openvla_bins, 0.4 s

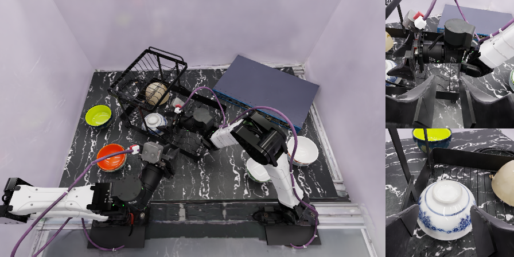R -127 -35 891, -94 -29 19, 34 -83 44, 67. L -63 62 654, 42 -79 45, 90 30 -31, 30. Camera 850, -2 -51 -86

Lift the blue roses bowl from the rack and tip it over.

128 128 128 128 128 128 189 133 137 126 136 128 139 85
